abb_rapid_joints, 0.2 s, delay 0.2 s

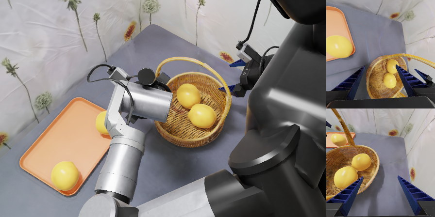R joints 49 -20 13 -141 -7 30 -89, 238 -229 103, 80 10 -59, 13 -99 1, 103. L joints -48 48 -51 -116 51 59 25, 382 0 153, 35 -51 -78, -19 -86 48, 94. Camera 42 450 968, 29 -45 -84, -84 -55 0
T_ROB_R: MoveAbsJ [48.6,-20.4,13.0,-141.4,-7.1,29.7,-88.7], vmax, fine, tool0;
T_ROB_R: g_MoveTo 103.4;
T_ROB_L: MoveAbsJ [-48.1,47.9,-51.5,-115.7,51.0,59.0,25.0], vmax, fine, tool0;
T_ROB_L: g_MoveTo 94.5;

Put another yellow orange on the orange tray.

T_ROB_L: MoveAbsJ [-41.4,44.9,-55.0,-121.4,37.7,52.5,28.3], vmax, fine, tool0;
T_ROB_L: g_MoveTo 95.9;
